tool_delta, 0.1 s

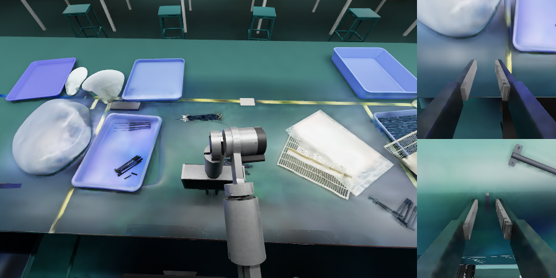R 13 571 161, 0 100 -1, 100 0 -4, 24. L -547 451 145, 1 94 33, 100 0 -3, 24. Camera 584, 0 83 55, 100 0 0

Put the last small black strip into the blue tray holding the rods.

R500500502500500499501 L500497500500500500501
